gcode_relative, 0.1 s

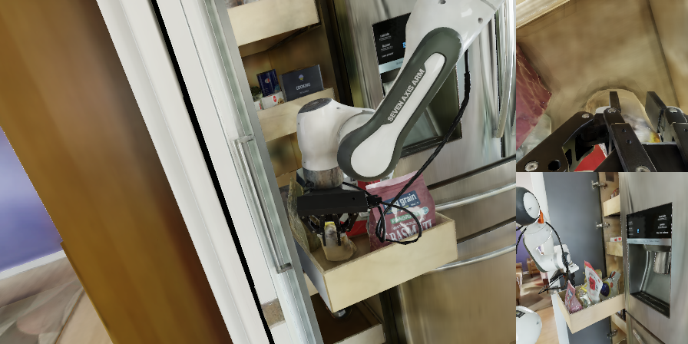R 504 183 24, 15 -4 -99, 83 55 10, 27. Camera 87 691 447, 74 -61 -29, -68 -68 -28

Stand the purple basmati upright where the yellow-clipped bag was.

G91 G1 X-2.8 Y-0.9 Z19.3 A1.4 B0.9 C-3.3 S26.9
